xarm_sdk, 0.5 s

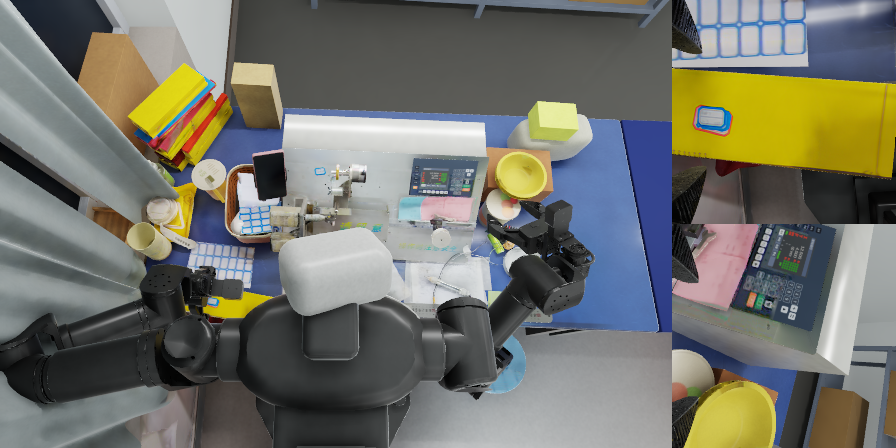R 374 -445 213, 75 31 -58, 37 -93 -1, 92. L 158 339 64, 1 -1 -100, -100 7 -1, 91. Camera -33 -6 1297, 32 0 -95, 0 -100 0
right.set_servo_cartesian([374.3, -444.9, 212.8, -178.6, -54.5, 20.7])
right.set_gripper_position(850)
left.set_servo_cartesian([157.5, 339.1, 64.4, -179.6, -0.8, -94.1])
left.set_gripper_position(840)

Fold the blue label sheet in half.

left.set_servo_cartesian([205.8, 295.4, 66.1, -175.3, -9.7, -58.7])
left.set_gripper_position(513)
